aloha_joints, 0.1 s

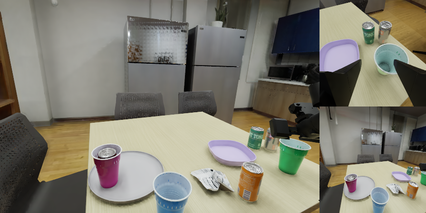R joints -36 74 34 0 0 0, 290 -210 159, 62 -45 -64, -59 -81 0, 62. Camera 19 425 393, 88 -39 -26, -40 -92 3
[-0.628, 1.293, 0.595, 0.002, -0.004, 0.003, 0.72]

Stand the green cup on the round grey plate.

[-0.723, 1.220, 0.500, 0.026, -0.005, 0.002, 0.72]
